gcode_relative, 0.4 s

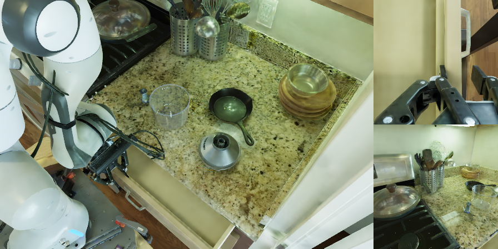R 205 6 -55, 4 -43 -90, -100 -3 -3, 38. Camera 60 -422 852, 42 38 -83, 67 -74 0

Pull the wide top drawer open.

G91 G1 X-0.3 Y-0.4 Z0.1 A-0.1 B-0.1 C0.1 S38.7
